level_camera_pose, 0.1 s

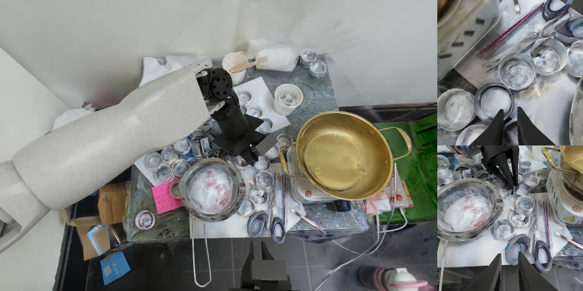R 49 483 -3, 1 54 84, 100 0 -2, 16. L 56 560 190, 41 79 -46, -74 0 -67, 13. Camera 600, -4 93 38, 100 4 0
R512621249501554584600500498016 L514640298541579454426500433013

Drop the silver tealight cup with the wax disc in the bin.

R513620250501554584600500498017 L516642296539579452423500437014
